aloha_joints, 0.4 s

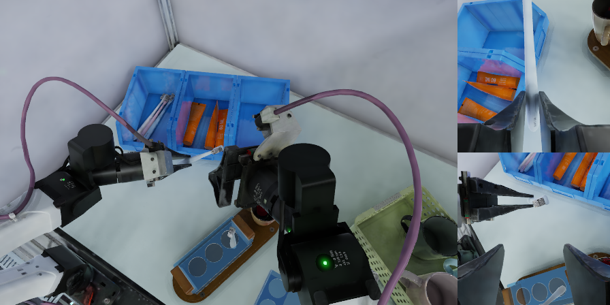R joints 43 99 95 -24 -21 16, 320 80 295, 37 82 -44, 73 -55 -40, 62. L joints -3 64 32 10 37 35, 332 203 183, 71 -65 -28, -71 -62 -35, 12. Camera 149 -28 770, 38 24 -89, 52 -86 -2
[-0.052, 1.112, 0.552, 0.177, 0.652, 0.615, 0.14, 0.745, 1.732, 1.657, -0.425, -0.366, 0.279, 0.73]

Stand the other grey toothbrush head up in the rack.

[-0.051, 1.087, 0.552, 0.244, 0.690, 0.652, 0.00, 0.771, 1.880, 1.761, -0.304, -0.353, 0.327, 0.73]
